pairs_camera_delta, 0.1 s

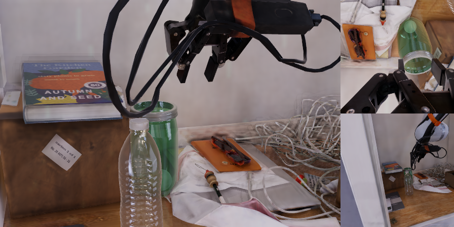R 41 -63 710, -22 71 68, -92 7 -37, 44. Camera 405, 0 -95 -30

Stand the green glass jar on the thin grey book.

position x=-16 y=-2 z=+62 rotation rx=+3.9 ry=-1.2 rz=-1.3 grip=-1
